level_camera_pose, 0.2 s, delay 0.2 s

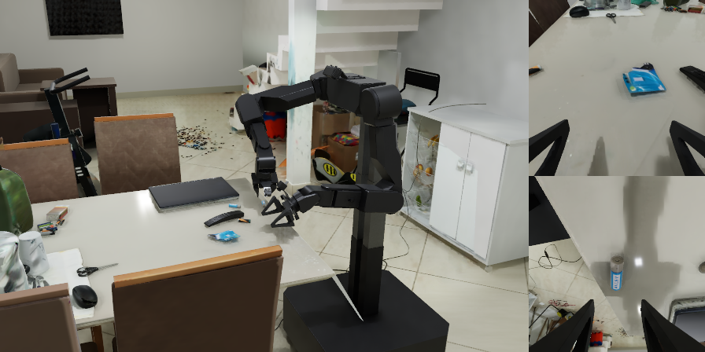R -3 758 1863, -5 94 34, -99 0 -14, 45. L 17 731 1569, -87 40 -28, -31 0 95, 99. Camera 813, 0 34 94, 100 0 0
R499689716495594534401500486045 L504683642413540472469500595099

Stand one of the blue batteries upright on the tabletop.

R500696716496594535401500488046
